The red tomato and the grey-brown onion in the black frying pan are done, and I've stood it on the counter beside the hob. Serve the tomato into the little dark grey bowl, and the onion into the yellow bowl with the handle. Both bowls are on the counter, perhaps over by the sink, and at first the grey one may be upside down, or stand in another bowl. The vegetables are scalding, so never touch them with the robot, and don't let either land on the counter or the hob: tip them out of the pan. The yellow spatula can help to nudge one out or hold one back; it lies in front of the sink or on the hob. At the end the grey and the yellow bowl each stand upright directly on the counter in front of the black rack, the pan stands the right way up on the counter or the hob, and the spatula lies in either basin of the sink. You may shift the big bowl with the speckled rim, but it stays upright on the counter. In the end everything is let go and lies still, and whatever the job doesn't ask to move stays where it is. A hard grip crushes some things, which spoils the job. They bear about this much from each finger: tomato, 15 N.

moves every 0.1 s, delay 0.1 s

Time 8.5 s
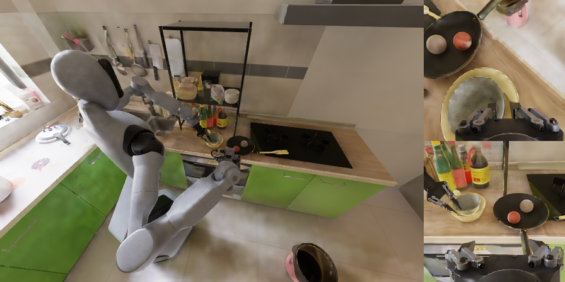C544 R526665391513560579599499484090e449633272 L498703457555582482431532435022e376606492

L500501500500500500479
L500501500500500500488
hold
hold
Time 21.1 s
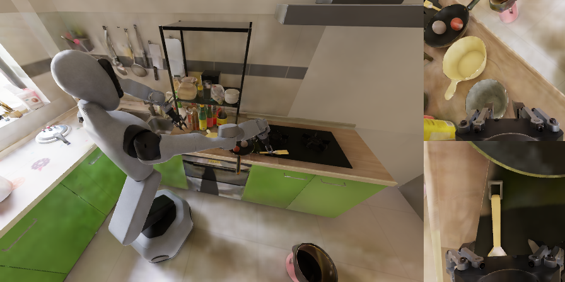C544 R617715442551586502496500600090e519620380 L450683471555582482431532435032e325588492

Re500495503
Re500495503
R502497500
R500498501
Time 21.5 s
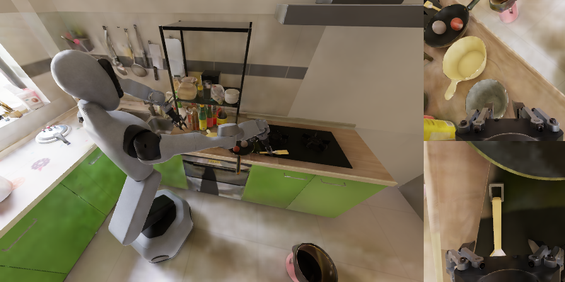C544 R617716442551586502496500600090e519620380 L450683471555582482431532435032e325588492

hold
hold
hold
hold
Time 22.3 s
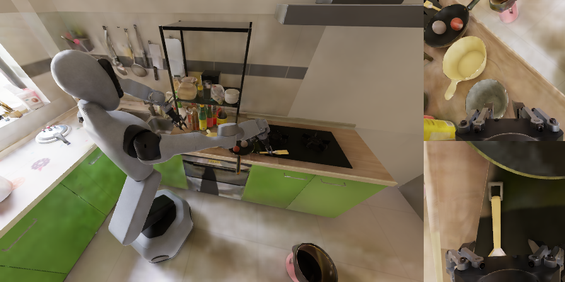C544 R617716442551586502496500600085e519619380 L450683471555582482431532435032e325588492

R500500500500500500460
R500501500500500500460
R500501500500500500460
R500501499499500500464
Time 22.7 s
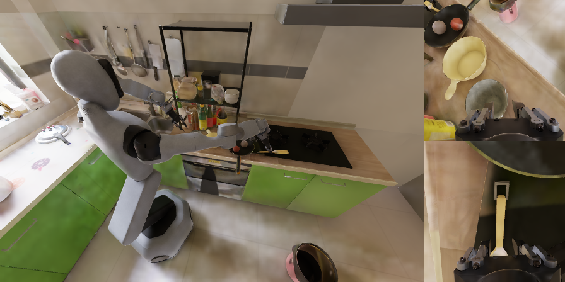C544 R617715442552586502497499600032e519619380 L450683471555582482431532435032e325588492

R500501499499500500474
R500501500500500500474
R499501500500500500474
R498495499
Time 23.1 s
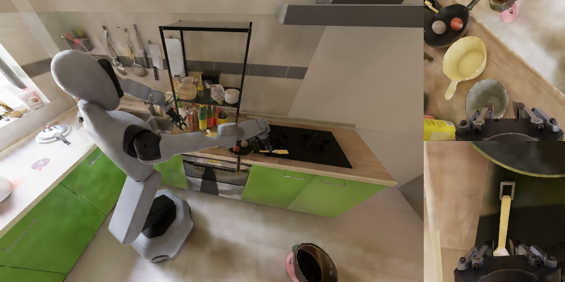C544 R617715442552586502497500600028e519619380 L450683471555582482431532435032e325588492

R497490497
R498485497
R500482498
R499482499
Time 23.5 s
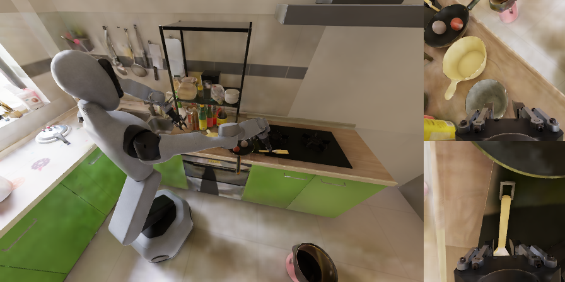C544 R616712441551586502497500600028e520617377 L450683471555582482431532435032e325588492

R499482498
R499482498
R500482497
R500487499
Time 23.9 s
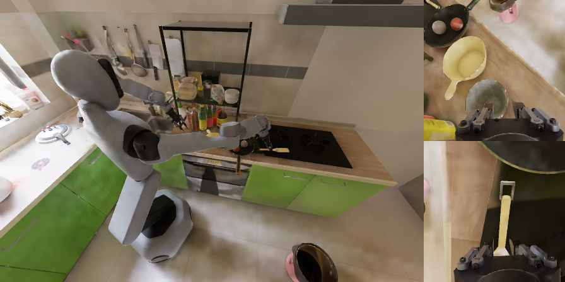C544 R615707439551586502497500600028e521613373 L450683471555582482431532435032e325588492

R500487499
R499485498
R500482497
R500482498
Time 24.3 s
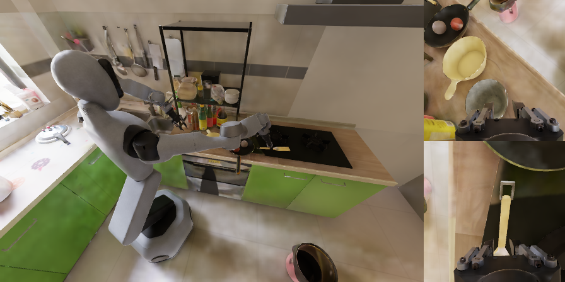C544 R614702438551586502497500600028e522610370 L450683471555582482431532435032e325588492

R499482498
R499482498
R500482498
R499482498
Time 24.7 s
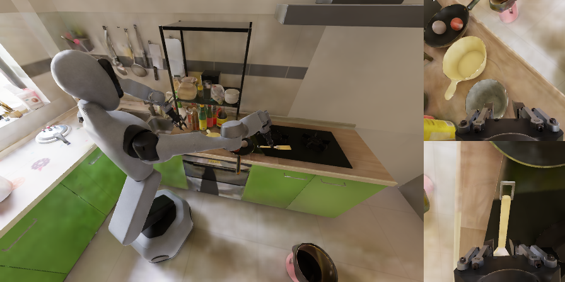C544 R613696437551586502497500600028e522608367 L450683471555582482431532435032e325588492

R500487499
R501493501
R501496501
R501496501
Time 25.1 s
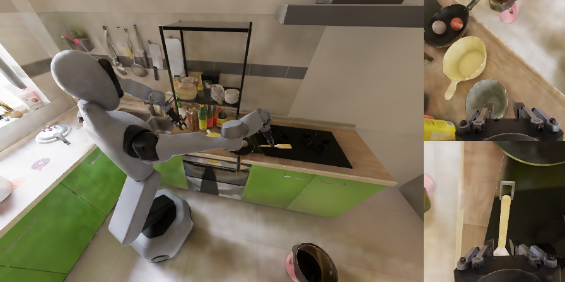C544 R613693436551586502497500600028e522606365 L450683471555582482431532435032e325588492

R501497501
R502497501
R501497501e499495501
R501498500
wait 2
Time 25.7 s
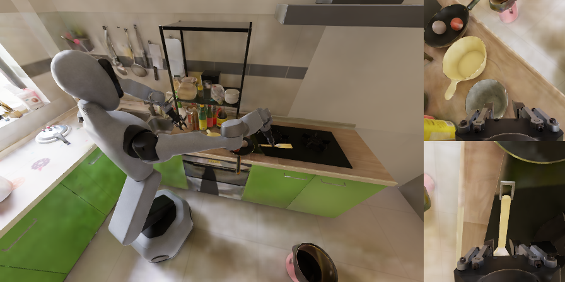C544 R613692436552586502497500600028e522605365 L450683471555582482431532435032e325588492

hold
R497501503e500499500
R490500510500498500490e500498501
R479500520500496500490e499496501
R468499529501495499490e499493502
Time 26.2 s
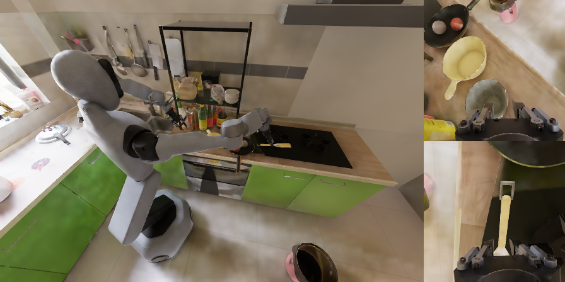C544 R611693439552586503495500600028e522605366 L450683471555582482431532435032e325588492

R457499535501493499490e499491502
R446499538500492499490e499490503
R437498539500491499490e498489504
R427498538501490500490e498488503
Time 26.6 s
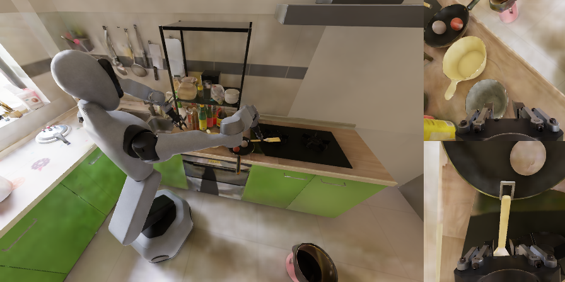C544 R594692452553584508487499599028e522602367 L450683471555582482431532435032e325588492

R421499532501489500490e498487502
R416499524500489500490e498486502
R412500516499489501490e497486503
R411500507500489501490e497486502
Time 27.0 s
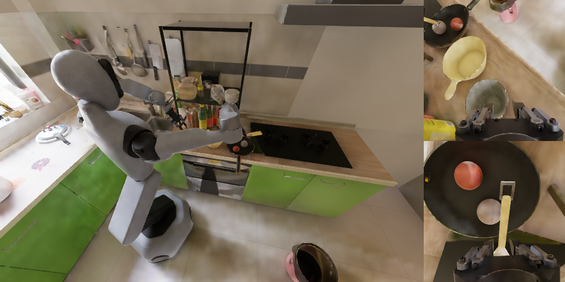C544 R563691464552584516474497596028e521597368 L450683471555582482431532435032e325588492

R413500498500490501490e497486501
R416501488498490501490e497487502
R422500482498491501490e497487502
R430500477498492501490e497488501
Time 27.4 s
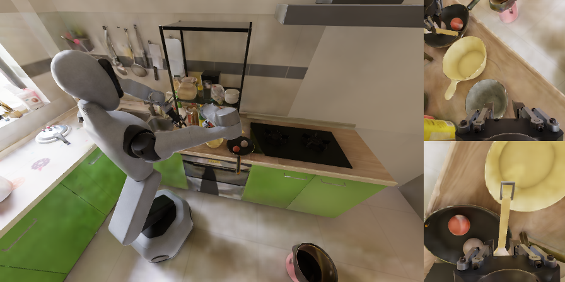C544 R529691463549584523462497592028e520592368 L450683471555582482431532435032e325588492

R439501474498492501490e497489501
R449501474498493501490e497490501
R460501475498495501490e498492501
R471500480498497500490e498494501
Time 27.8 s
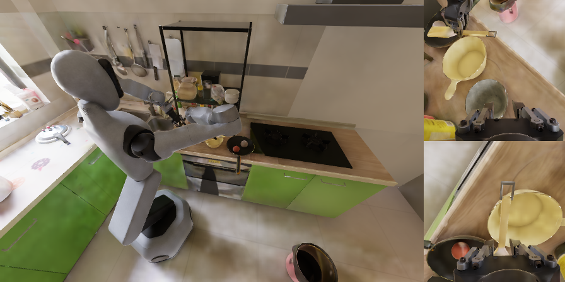C544 R507691454546585526453498588028e519588369 L450683471555582482431532435032e325588492

R483500486e499496501
R494500494e499498500
R500500498
hold
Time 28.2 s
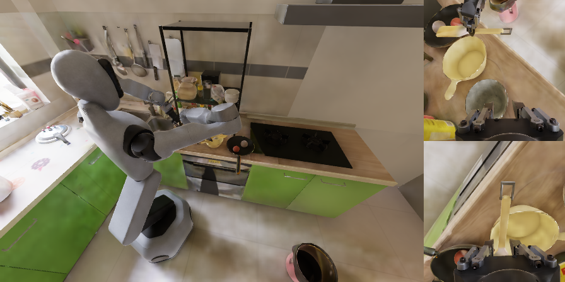C544 R500691450545585526451499587028e518587370 L450683471555582482431532435032e325588492

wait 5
R500503505
R501505510500502500490
R501507513500503501490
R501507514500503501490e491489522
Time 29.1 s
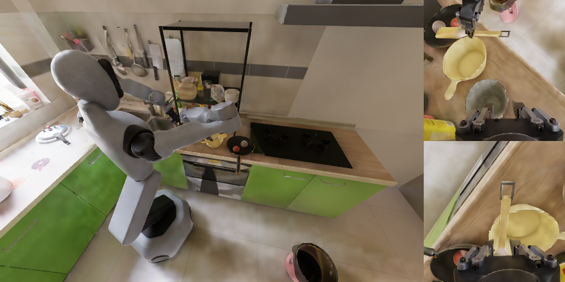C544 R501692452546586524453500588028e518586373 L450683471555582482431532435032e325588492

R501507513500503500490e490486523
R503504512500503498490
R502505511
R500504506
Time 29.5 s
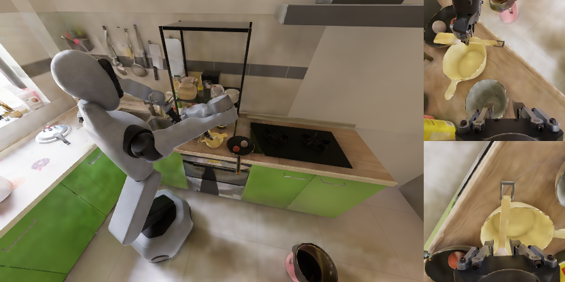C544 R501694457547585523457500590028e515583380 L450683471555582482431532435032e325588492

R500505504500501501490e495494508
R499507505500502501490e494493511
R503505506
R502506505
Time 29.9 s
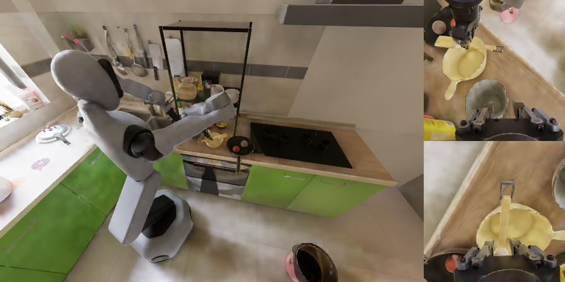C544 R501696459547586521458500591028e513582384 L450683471555582482431532435032e325588492

R501507504
R500506504500501500490
R500505504e496497509
R499505503e495497508
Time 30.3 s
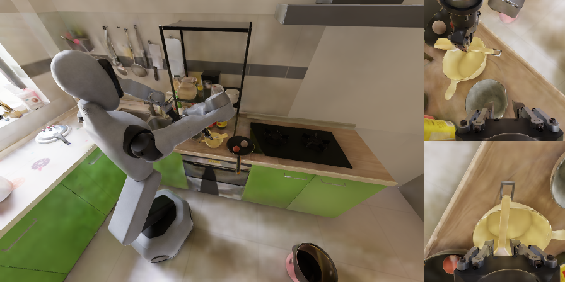C544 R502698460547586521459500591028e512583386 L450683471555582482431532435032e325588492

R501504503500501500490
R501504504
R500505503
R500505503501501500490
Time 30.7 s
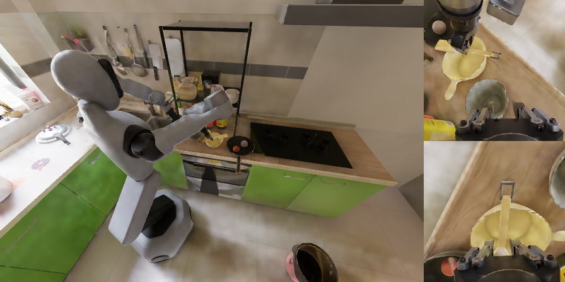C544 R502700462547586520460500592028e511583389 L450683471555582482431532435032e325588492

R500505504
R499505504
R499505504500501500490e496499507
R499505504e496499507
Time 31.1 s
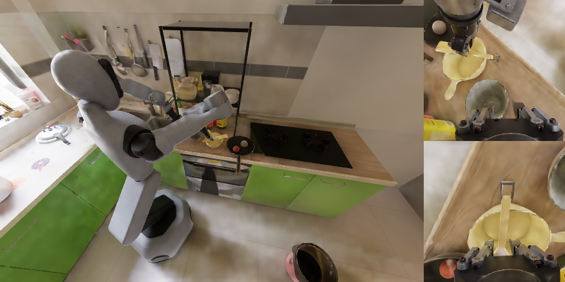C544 R502701463548586520462500592028e511584390 L450683471555582482431532435032e325588492

R501503502
hold
hold
hold
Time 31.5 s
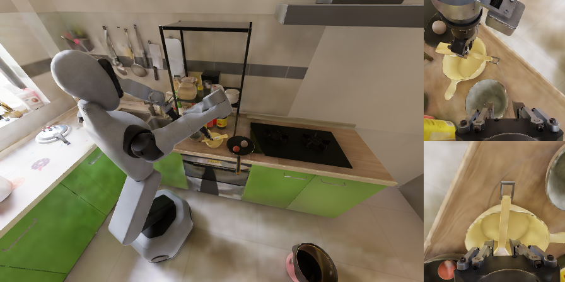C544 R502702464548585520462500593028e510583392 L450683471555582482431532435032e325588492

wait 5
R500500500500500500534
R500500500500500500534
R500500500500500500529
R500500500500500500511
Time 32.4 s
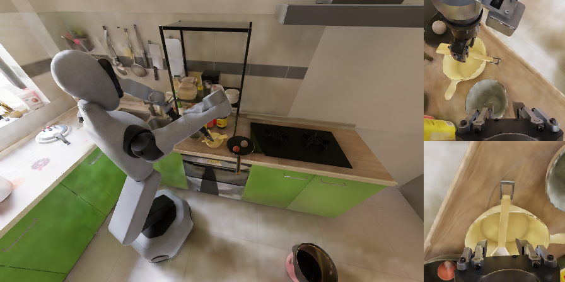C544 R502702464548585520462500593054e510583392 L450683471555582482431532435032e325588492

hold
hold
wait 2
R498495498500498500500
R497489496500497500500
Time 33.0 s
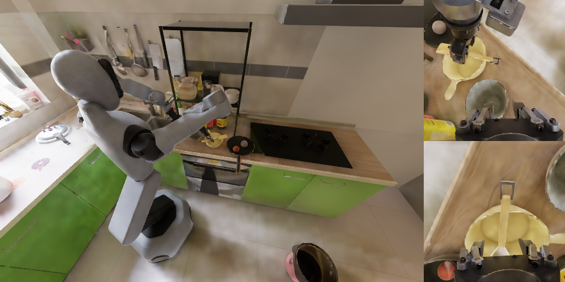C544 R502702463548586520462500592060e510583391 L450683471555582482431532435032e325588492

R496485496500496500500
R496484496500496500500
R496485495500496500500
R497485495500496500500
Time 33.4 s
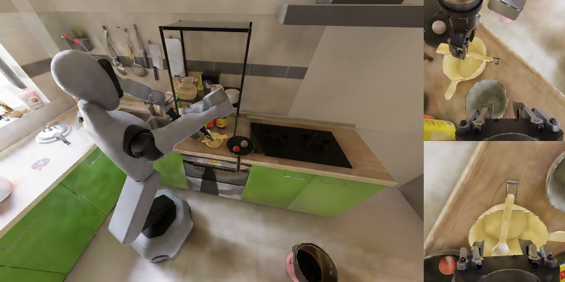C544 R501697462546586522457500590060e511580388 L450683471555582482431532435032e325588492

R497485495500496500500
R497485496500496499500
R497486494500495499500e498486488
R498487491500495500500
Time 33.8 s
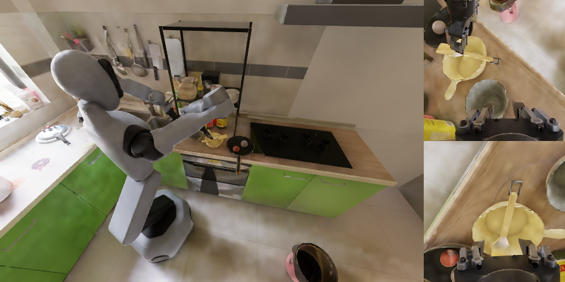C544 R499692460545586525452500588060e511576382 L450683471555582482431532435032e325588492

R499487490500495500500
R499488490500495500500
R498487491501495500500
R499487491501495500500
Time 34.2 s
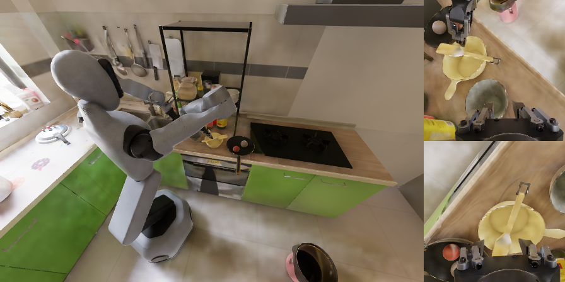C544 R499687456543586528446500584060e511573375 L450683471555582482431532435032e325588492

R498487491500495500500
R499488491500496500500e498490483
R499493495e497492491
R500497498
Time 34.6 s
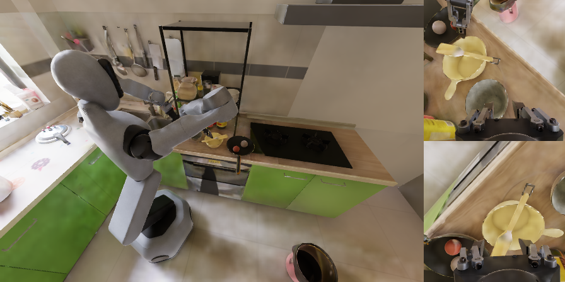C544 R499683453541586531441499581060e512570368 L450683471555582482431532435032e325588492

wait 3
R499500500e500500499
R500501502502500502500e503505494
R500503505504500506500e508511485
R501506507505500509500e512518478
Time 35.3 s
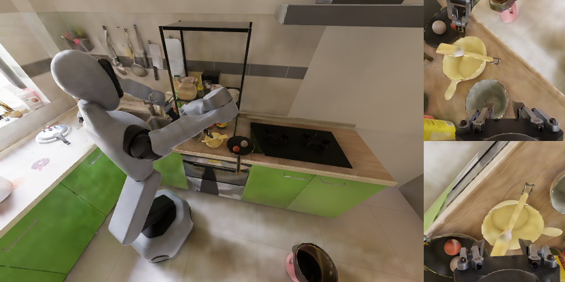C544 R498683453539586532441496581060e512571365 L450683471555582482431532435032e325588492

R504506509507501510500e513524472
R506506509509502512500e514529465
R509506508510502514500e512534458
R513505506511503515500e509537452
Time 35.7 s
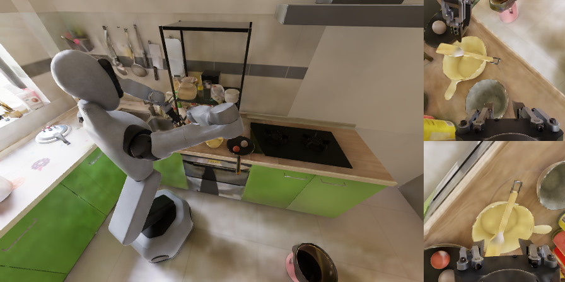C544 R499685457525587542444478580060e517581353 L450683471555582482431532435032e325588492

R519504503513505515500e504540447
R524503498514506515500e498542442
R528503491515507515500e491543438
R533502484515508514500e483543437
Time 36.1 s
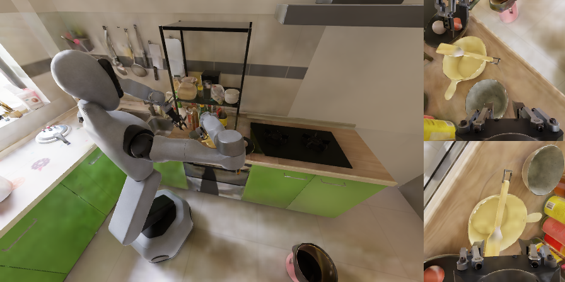C544 R506686458509581557456452576060e518597331 L450683471555582482431532435032e325588492

R537502476515510513500e475541437
R540502468515511512500e467538437
R541503458515512511500e459534439
R541504450514513509500e452530442
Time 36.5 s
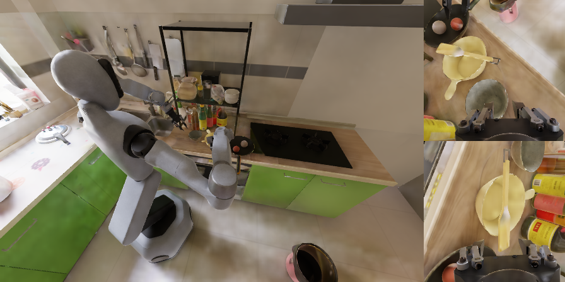C544 R520685448503567574476429566060e507613306 L450683471555582482431532435032e325588492

R538505444513513508500e447526448
R534504439512513507500e444520453
R530504434511513506500e441515459
R525503432510513504500e441511465
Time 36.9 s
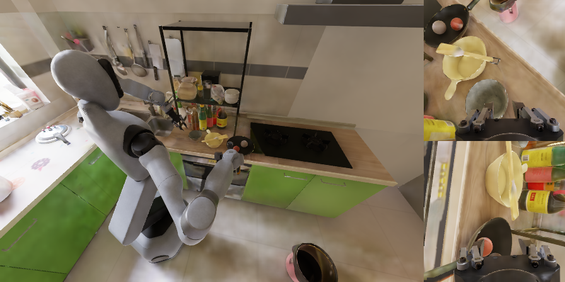C544 R534686426510552585495415553060e485623285 L450683471555582482431532435032e325588492

R521502433508513503500e442507472
R515502437507512503500e446504478
R511500442506510502500e452501483
R507501448505509501500e458499488
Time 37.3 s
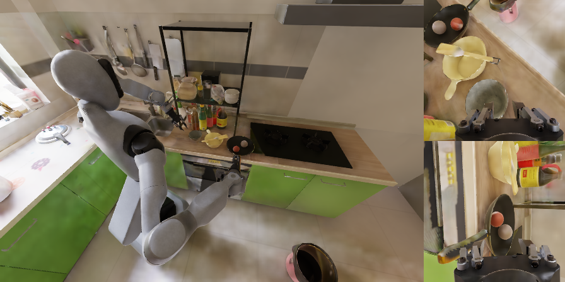C544 R541685400522542588508409541060e463626274 L450683471555582482431532435032e325588492

R505500458503507501500e466498492
R502501469502505501500e475498495
R502499481501503500500e485499497
R501501491e493499499
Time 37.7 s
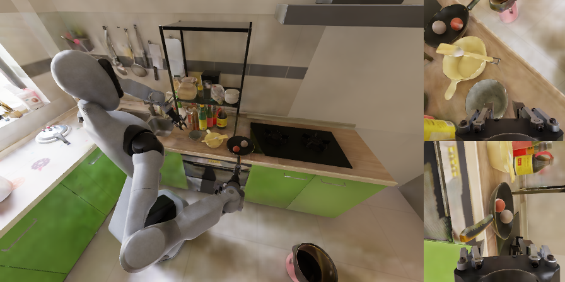C544 R542685386529538588512407536060e451626271 L450683471555582482431532435032e325588492

R501500497
R500501498
R500502498
R500502499
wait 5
L503499500e502500500
L511496499499498498500e506500501
L522492497497496495500e511501503
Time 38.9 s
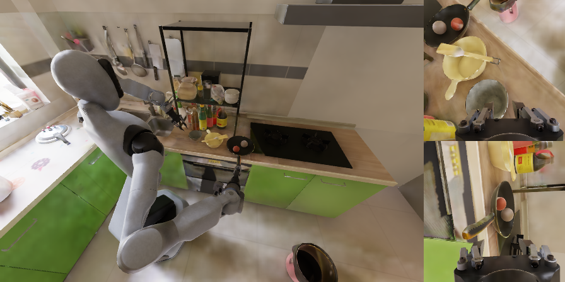C544 R542685384530538588512407536060e449626270 L451683471556581482432532434032e326588492

L532490495495493493500e516503504
L541487495494490492500e521504506
L546485495493488491500e526505506
L550484496492487490500e529507506
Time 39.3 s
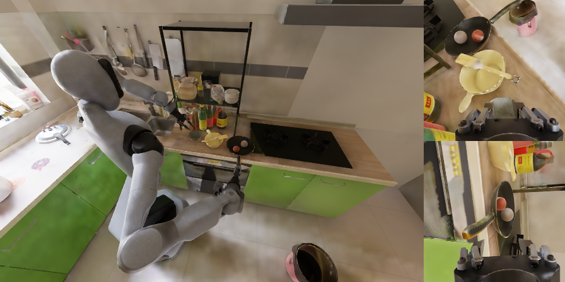C544 R542685384530538588512407536060e449626270 L465678469566574484444533424032e333589494

L550486497491485491500e531509506
L549488499490482492500e534511505
L546491500490481494500e536512504
L540497500490480497500e537514502
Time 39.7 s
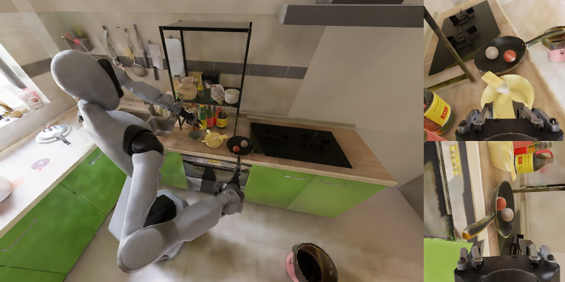C544 R542685384530538588512407536060e449626270 L485672469577563492469528409032e345592495

L535502500490480499500e537516501
L528508498490480501500e536517499
L520514497490480503500e535517498
L513518493490482505500e533517496
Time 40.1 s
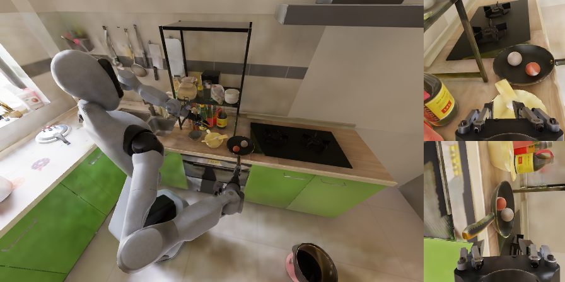C544 R542685384530538588512407536060e449626270 L498674470578563507498514401032e360598496

L507521490491484507500e531517495
L502521487493486508500e529517494
L498521485494488509500e526516494
L496519484494490509500e522514494
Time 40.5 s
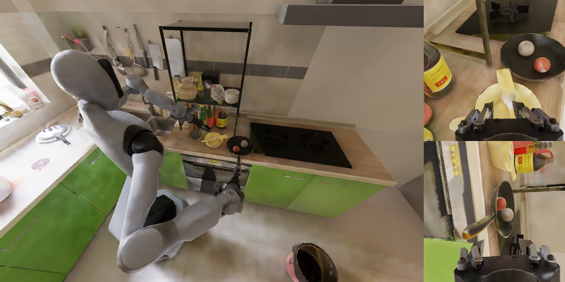C544 R542685384530538588512407536060e449626270 L499682466567572517521503402032e371604494

L495515486495492507500e518511495
L496511489497495505500e512508496
L497506493498497503500e508505497
L500502497e504502499
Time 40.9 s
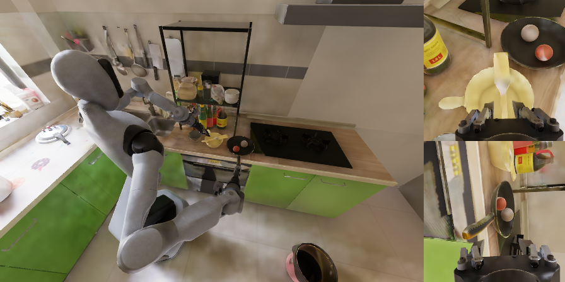C544 R542685384530538588512407536060e449626270 L497688461559579518530500405032e378608492

hold
hold
hold
hold
R500506499502500499500 L500503500500500500524
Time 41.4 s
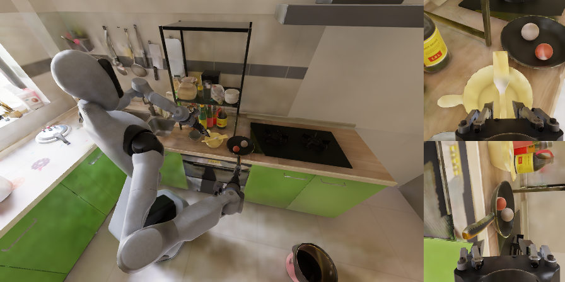C544 R542685384530538588512407536060e449626270 L497688461558579518531500405032e378608492

R500511499504499499500 L501505500501500500524
R500514499505499499500e508501502 L501506501501500500517
R502514499505499499500e512497502 L501507501
R500517499504499500500 L501507501
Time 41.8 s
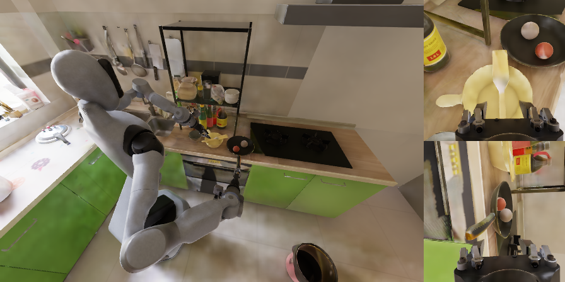C544 R542689384529532590510405531060e451628271 L497690461558579519531500405056e379609492

R500517499505499499500 L501507500500500499500
R500514500505499499500e515500503 L501507500
R501513499504499500500e518493503 L500507500
R500515501503499499500 L501506500
